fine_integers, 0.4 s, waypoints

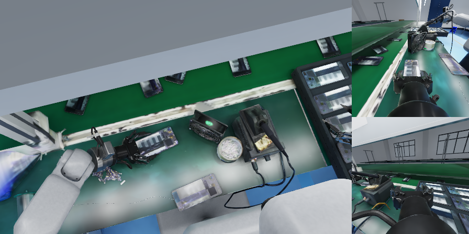R 296 -437 136, 88 39 -26, 39 -92 -5, 88. L 377 153 7, 15 -80 -58, -98 -18 0, 79. Camera 135 136 1042, 29 -8 -95, -26 -97 0
29615,-43688,13637,-22543,-4184,-17033,8780,37670,15286,736,18125,-15196,9408,7906

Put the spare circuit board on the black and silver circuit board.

29615,-43688,13637,-22543,-4184,-17033,8780,37700,15358,1229,18182,-15224,9339,3385
